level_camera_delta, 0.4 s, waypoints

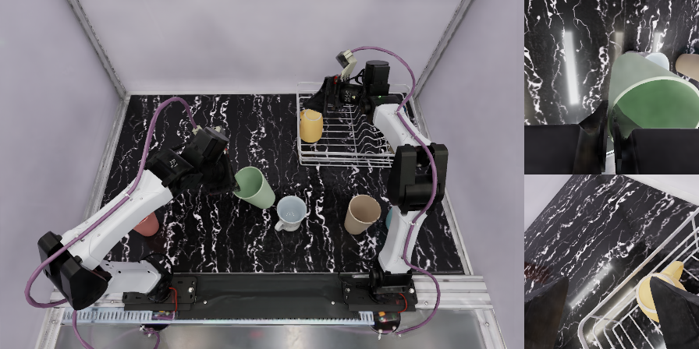R 152 735 689, -83 27 49, 56 47 69, 87. L -75 738 397, 36 81 46, 91 -42 3, 5. Camera 952, -1 86 50, 100 1 0

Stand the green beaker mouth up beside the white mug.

R510534513510491481501 L484551485495496534495
